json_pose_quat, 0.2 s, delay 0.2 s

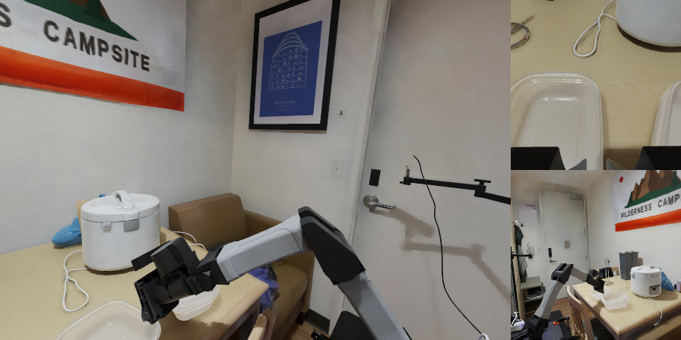R 542 245 66, 81 16 -57, 20 -98 1, 22. Camera 82 480 520, 57 -81 -14, -81 -58 7
{"arm": {"position": [0.542, 0.245, 0.066], "rotation": [0.045, -0.881, -0.091, -0.462], "gripper": 0.022}}

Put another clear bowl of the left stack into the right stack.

{"arm": {"position": [0.542, 0.246, 0.067], "rotation": [0.045, -0.880, -0.091, -0.463], "gripper": 0.000}}
